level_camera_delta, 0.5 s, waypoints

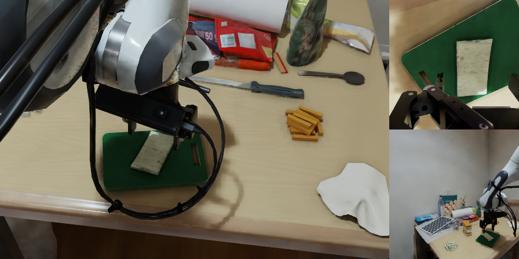R -22 680 568, 0 100 1, -94 -1 35, 82. Camera 743, 6 75 66, 100 -8 0

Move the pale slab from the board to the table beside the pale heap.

R500544506499498499499
